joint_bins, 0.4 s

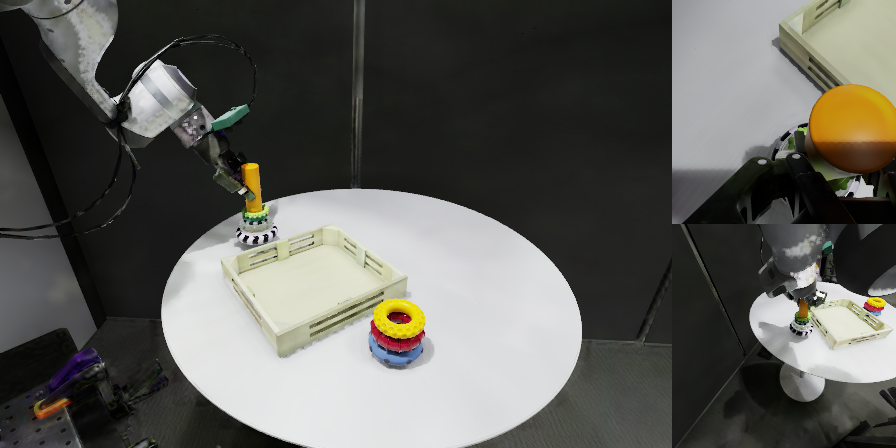R joints 28 34 6 -98 -51 125 -61, 632 270 148, 39 -46 -80, -78 -63 -2, 39. Camera 187 -489 531, 60 64 -48, 72 -69 0

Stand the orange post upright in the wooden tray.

119 105 127 109 130 132 118 1
